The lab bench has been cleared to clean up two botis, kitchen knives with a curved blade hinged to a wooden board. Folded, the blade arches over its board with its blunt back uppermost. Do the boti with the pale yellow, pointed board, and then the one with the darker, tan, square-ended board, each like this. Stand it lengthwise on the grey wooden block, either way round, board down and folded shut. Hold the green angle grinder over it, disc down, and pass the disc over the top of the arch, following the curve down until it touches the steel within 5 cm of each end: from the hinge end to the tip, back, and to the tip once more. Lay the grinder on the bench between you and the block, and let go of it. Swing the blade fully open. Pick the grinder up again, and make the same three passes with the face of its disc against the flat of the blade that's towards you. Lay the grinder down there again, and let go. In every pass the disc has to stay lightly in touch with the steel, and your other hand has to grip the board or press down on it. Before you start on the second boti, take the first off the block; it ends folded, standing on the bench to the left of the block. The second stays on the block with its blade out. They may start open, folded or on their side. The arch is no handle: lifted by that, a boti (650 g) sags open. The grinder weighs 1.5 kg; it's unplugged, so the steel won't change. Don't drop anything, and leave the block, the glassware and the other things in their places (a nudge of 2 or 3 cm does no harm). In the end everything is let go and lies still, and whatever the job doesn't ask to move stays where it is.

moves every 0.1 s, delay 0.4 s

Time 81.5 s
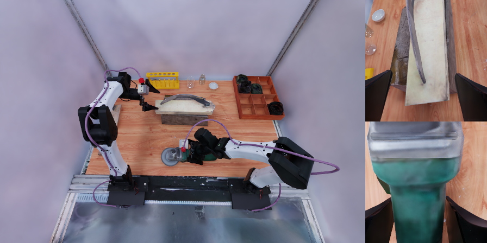C561 R509706311431573503502497600063 L467664377595529506497531405087

R501501497
R501501497
R502502496498499499525 L500510501499499500500
R504503495498499499525 L499520502
R504503495498499499525 L498528503498499499500
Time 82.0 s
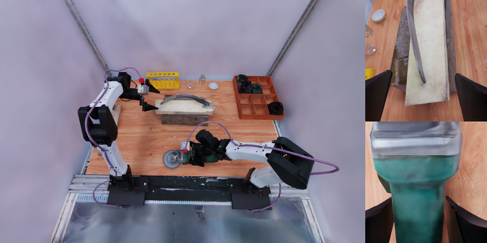C561 R511709309432573501501500600063 L467664377595529506497531405087

R519519494496503489500 L498529506
R531536491493505480500 L499528507
R536543492492507477500 L500526506
R537529492492507476500 L500519506
R538515492492508475500 L500515507
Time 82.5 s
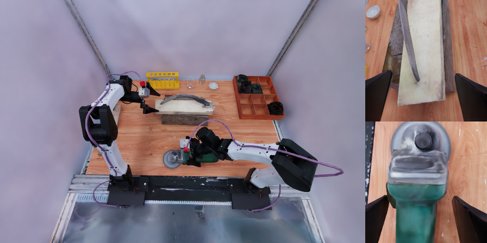C561 R503699310419559499495495600087 L467670376595530505497528404087

R538511492492508475500 L500510507
R538502492493508476500 L500506509
R541504490491508474500 L500503509
R543505488490508472500 L500500510
R543513489490508472500 L500498510
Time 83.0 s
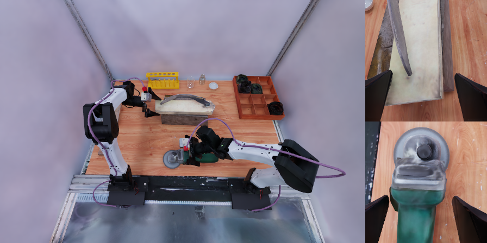C561 R501694310418557498494494600087 L467679376595530505497527404087

R542513490491508472500 L500495512
R543513492492509471500 L500492515503499499500
R541514493492509471500 L500492515
R539510500498511471477 L500494514499499500500
R538512505502513470477 L501495514495499500500
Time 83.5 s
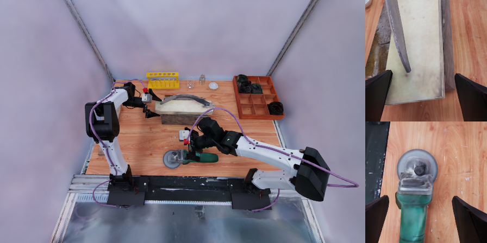C561 R500677311416554500494492599087 L467682377595530505497526404087

R537518511506515468483 L501497513490499500500
R535521515510516468500 L500500509485499500500
R535528522513517467500 L500500508484500500500
R535534527516518466500 L500500508483500501500
R534538532518519465500 L500501505486500501500
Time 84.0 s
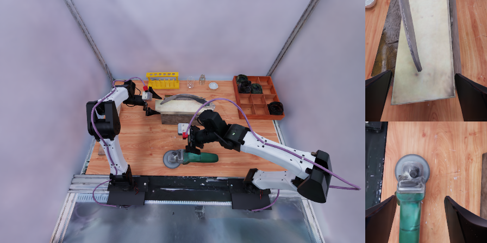C561 R500664313417556506498487599065 L467682381595530505497526404087

R533538535521520465500 L500501503490500501500
R531535538523520466500 L499502500495500501500
R530530541526521468500 L499504500
R529526543527521469500 L499505500
R528522544528521470500 L499506500
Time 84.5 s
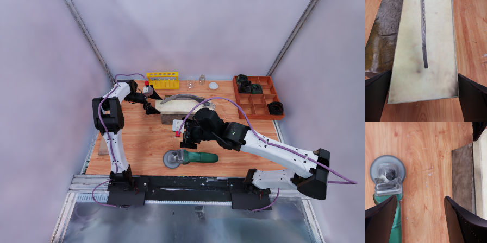C561 R499658320423558527509468594065 L467684383596529499497504400088

R527520544528521470500 L499506500
R527519543528521470500 L499505500
R527518542529522470500 L499505500
R527517540529522470500 L500504501
R527517539529522470500 L500504500500500501460
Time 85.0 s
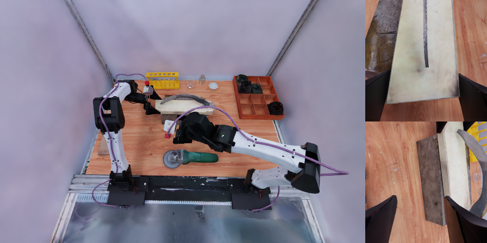C561 R497657332435554554517442579065 L467685382596529498497502400088

R527519538528522470500 L499504500500500501460
R527523536527523469500 L499503500500500501460
R527526535525523469500 L499503500500500501460
R527529536523524470500 L499503500500500501460
R527531534520523471500 L499503500
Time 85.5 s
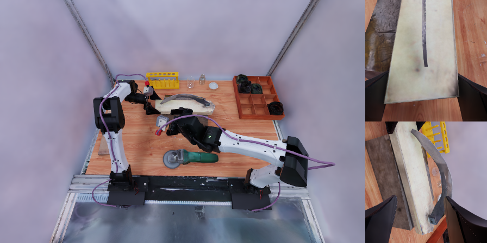C561 R494652347448535578523418552065 L467685382596529498497501400084

R529532527514522474500 L499503500
R529538522507520476500 L500503500
R527542517502517477500 L500503500
R525547515498516478500 L499503500
R524552514496515477500 L499503500
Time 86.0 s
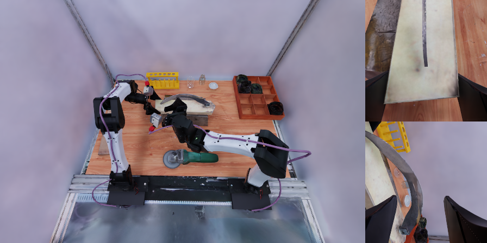C561 R491649360461509592521404519065 L467685382596529498497501400084

R522553510494514477500 L499503500
R521552508492514478500 L499503500
R521553508491513478500 L499503500
R520555509490513478500 L499503500
R520556510490513478500 L500503500
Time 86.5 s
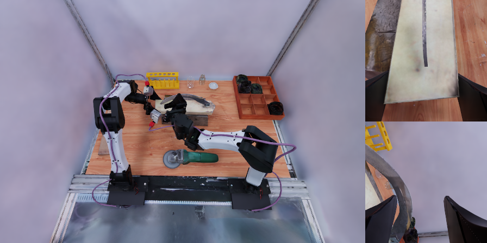C561 R492648366467498594521402505065 L467685382596529498497501400084

R519554508490513478500 L500503500
R518550505490512479500 L499503500
R518546504490512480500 L499503500
R519544503490512480500 L499503500
R519545503490512480500 L499503500
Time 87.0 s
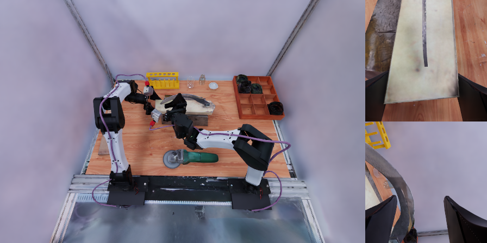C561 R493651368469497595520402504065 L467685382596529498497501400084

R519545503490512480500 L499503500
R518543503491511480500 L499503500
R518537502491510482500 L500503500
R517529500492509484500 L499503500
R515522499493507487500 L499503500
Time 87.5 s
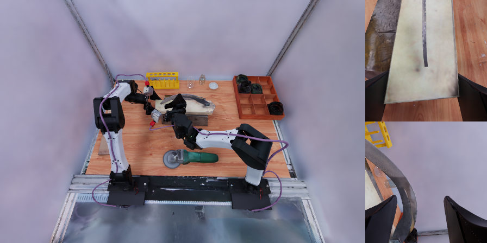C561 R492653369469498595518402504065 L467685382596529498497501400084

R511518498495505490500 L499503500
R507514498496503492500 L500503500
R504511498497501494500 L499503500
R502509498497500495500 L499503500
R501507498498499497500 L499503500
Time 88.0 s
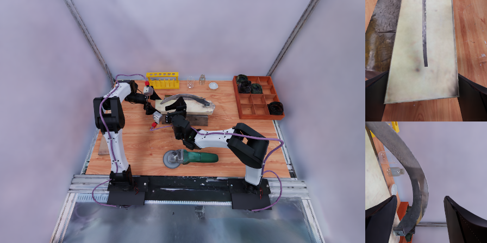C561 R495659370476505597509401508065 L467685382596529498497501400084

R500504498 L499503500
L499503500
R499498499 L499503500
R498497500 L499503500
R498497500 L499503500
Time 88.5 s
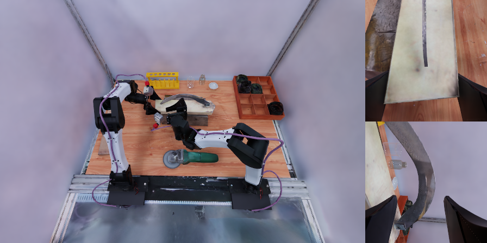C561 R497663369479510597502401511065 L467685382596529498497501400084

R498496500 L499503500
R498497500 L499503500
R498497500 L499503500
R498497500 L499503500
R499497500 L500503500
R499496500 L500502500
R500497500 L499503500
R500497500 L499503500
R500498500 L499503500
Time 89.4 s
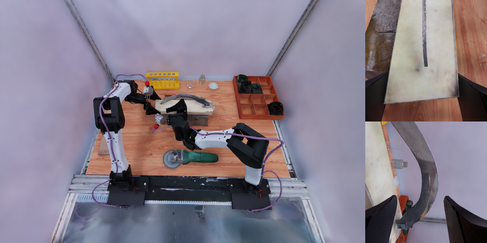C561 R497664369479511597501401511065 L467685382596529498497501400084

L499503500
L499503500
R500498514 L499503500
R499497528500501501500 L499503500
R498497538 L499503500
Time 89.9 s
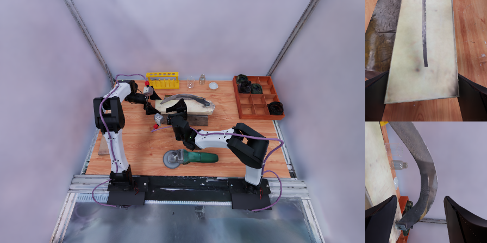C561 R497663369478510597502401511065 L467685382596529498497501400084

R495498543 L499503500
R491506537 L499503500
R488512531498499497500 L499503500
R488513524497499496500 L499503500
R490512519498499496500 L499503500
R494508513498499498500 L499502500
R497505508498500499500 L499503500
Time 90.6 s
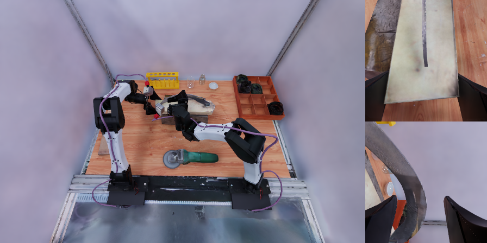C561 R498660382481507598507401508065 L467685382596529498497501400084

R503495506497501506500 L499503500
R508486504497503513500 L500503500
R515474503497504521500 L499503500
R521461502498505527500 L499503500
R525454501498506531500 L499503500
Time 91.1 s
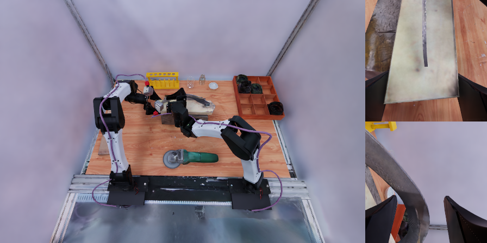C561 R497661386480508598507401509065 L467685382596529498497501400084

R528457500498506532500 L499503500
R532456499500506533500 L499503500
R538451499502507535500 L499503500
R544449499503508536500 L499502500
R547450500503509536500 L499503500
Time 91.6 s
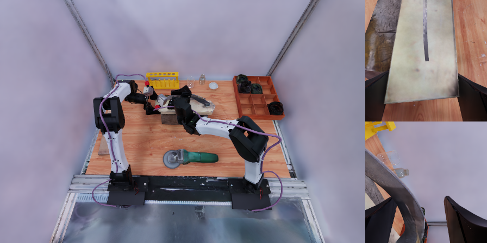C561 R501657386481510598527405515065 L467685382596529498497501400084

R549455501504510536500 L499503500
R551459501504510536500 L499503500
R552464502504510536479 L499503500
R554467502503510536479 L499503500
R556471502503510535484 L499502500
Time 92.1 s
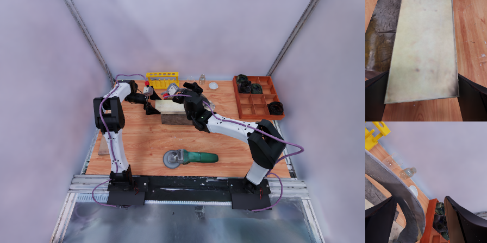C561 R511647385482508598558421517066 L467685382596529498498501400084

R558473503503510535500 L499502500
R557479503503510535500 L499502500
R556483503502510534500 L499502500
R555488503502510534500 L499502501
R555492503502510534500 L499502501
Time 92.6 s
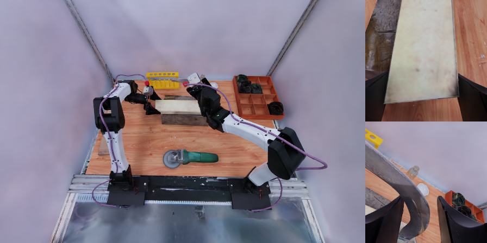C561 R525641384485504599584448515046 L467685382596529498498500400084

R554496503502509534500 L499502501
R553499503502509534500 L499502501
R550503503503509533500 L499502501
R548505504503509533500 L499502501
R546507504504509533500 L499502501
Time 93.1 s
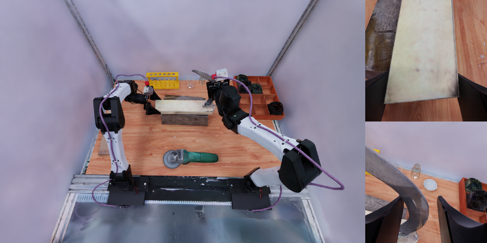C561 R542640383490502600598482510046 L467685382596529498498500400084

R545510504504508533500 L499502501
R543513505505509533500 L499502501
R542515505505509533500 L499502501
R538515506505508531500 L499502501
R535516506505508530500 L499502501
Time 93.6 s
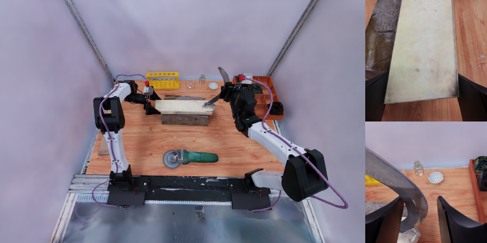C561 R557645382495503600598519504046 L467685382596529498498500400084

R528516507505506526500 L499502501
R525516507504506523500 L499502501
R523513507504506520500
R522513506504506518500
R521510506503506514500
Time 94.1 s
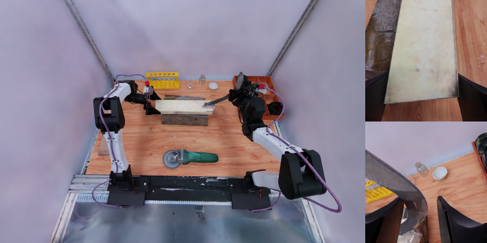C561 R569654382500502600585552499046 L467685382596529498498500400084

R522512505501507510500
R519504505499509501517
R516497505498510493517
R513493501498510489513
R507489496498508488500
